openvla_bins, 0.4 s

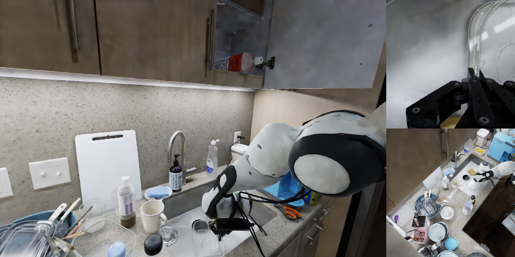R 128 517 735, -8 96 25, -99 -6 -10, 4. Camera 540, 3 -98 -21

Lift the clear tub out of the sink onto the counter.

130 66 108 127 160 133 0
